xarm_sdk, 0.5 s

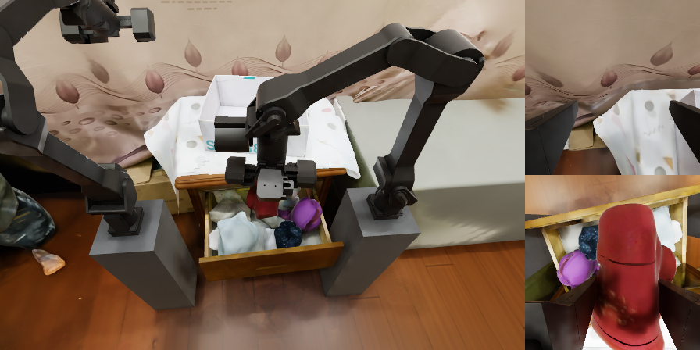R 26 -28 315, 3 0 -100, 13 99 0, 46. L 346 302 528, 75 0 -67, 0 -100 0, 86. Camera -339 19 810, 64 -5 -77, -7 -100 1
right.set_servo_cartesian([25.9, -27.9, 314.6, 179.9, 1.9, 172.3])
right.set_gripper_position(451)
left.set_servo_cartesian([346.2, 301.7, 527.9, 179.8, -48.2, 0.4])
left.set_gripper_position(850)

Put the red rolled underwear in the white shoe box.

right.set_servo_cartesian([110.7, -27.8, 422.3, 173.0, 1.5, 144.1])
right.set_gripper_position(6)
left.set_servo_cartesian([249.3, 240.1, 458.4, 180.3, -36.2, 0.9])
